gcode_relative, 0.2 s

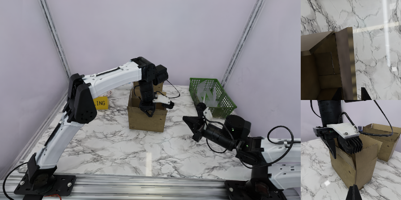R 204 -133 198, 66 75 -11, 75 -66 3, 0. L 278 12 152, -2 -17 -98, -99 14 0, 23. Camera -207 31 640, 77 -2 -64, 1 -100 5

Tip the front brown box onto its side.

T1 G91 G1 X-0.2 Y-0.4 Z-0.2 A0.0 B-0.1 C0.1 S0.0
T2 G91 G1 X0.7 Y-1.0 Z-4.1 A-0.1 B-0.2 C0.0 S23.6
